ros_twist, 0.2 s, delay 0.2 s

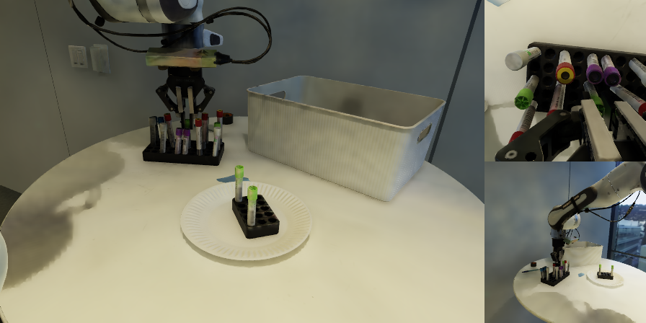R 574 43 86, 0 0 -100, -39 92 0, 15. Camera -57 -355 346, 83 34 -44, 39 -92 3

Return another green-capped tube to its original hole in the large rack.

twist: {linear: {x: 0.004, y: 0.002, z: 0.000}, angular: {x: -0.01, y: -0.01, z: 0.00}}
gripper: {position: 0.003}
